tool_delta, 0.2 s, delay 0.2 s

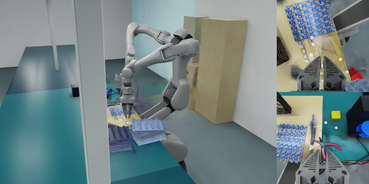R -146 770 1955, -24 97 -9, -34 0 94, 27. L -77 776 1607, -1 100 0, 100 1 0, 12. Camera 809, 0 34 94, 100 0 0

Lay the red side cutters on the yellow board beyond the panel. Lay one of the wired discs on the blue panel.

R499500504500500501501 L500501505500500500501
